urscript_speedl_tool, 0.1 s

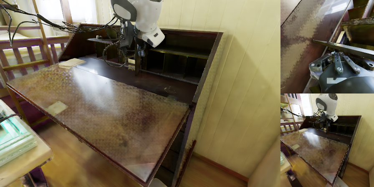R 2 167 754, -9 70 71, -7 -71 70, 0. Camera 289, 1 48 88, 100 -2 0

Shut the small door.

speedl(in_tool([0.140, 0.068, 0.079, -0.11, -0.19, 0.16]), a=5)
rq_move(255)
